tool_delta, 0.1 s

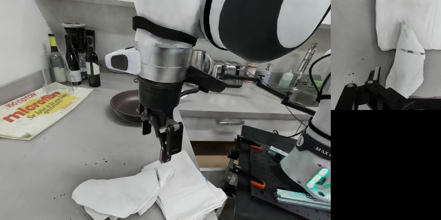R -3 235 277, -1 100 7, 49 7 -87, 88. Camera 805, 4 45 89, 100 -9 0

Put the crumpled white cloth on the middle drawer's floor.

R462510493492498513499
